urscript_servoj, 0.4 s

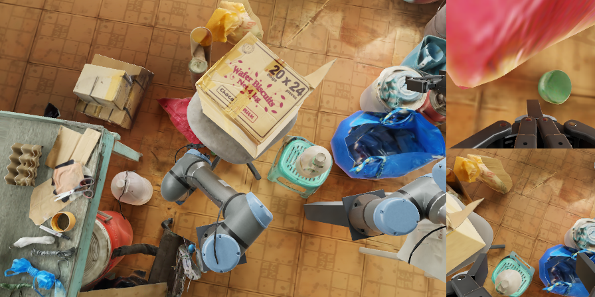R joints -73 -53 -111 -77 82 15, 371 -346 1246, 49 0 -87, -1 -100 0, 87. L joints -53 -226 -46 -1 62 47, 460 295 53, 25 -41 -88, -24 -91 35, 0. Camera 148 244 2105, 16 -3 -99, -20 -98 0
servoj([-1.2702, -0.9285, -1.9453, -1.3404, 1.4251, 0.2589]) # right
rq_move(1) # right
servoj([-0.9308, -3.9390, -0.7944, -0.0254, 1.0803, 0.8227]) # left
rq_move(255) # left

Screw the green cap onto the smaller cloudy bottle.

servoj([-0.9309, -3.9449, -0.7888, -0.0332, 1.0599, 0.7957]) # left
